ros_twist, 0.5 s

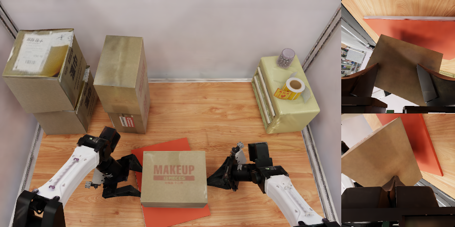R 241 -127 126, 16 82 -55, -42 -44 -79, 0. L 236 111 119, -26 -45 -85, 96 -1 -29, 87. Camera -6 -5 1027, 49 1 -87, 0 -100 -1

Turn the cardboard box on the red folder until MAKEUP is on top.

right_twist: {linear: {x: -0.002, y: -0.001, z: -0.050}, angular: {x: 0.00, y: -0.06, z: 0.00}}
right_gripper: {position: 0.000}
left_twist: {linear: {x: -0.005, y: -0.022, z: -0.035}, angular: {x: -0.11, y: 0.10, z: 0.01}}
left_gripper: {position: 0.088}
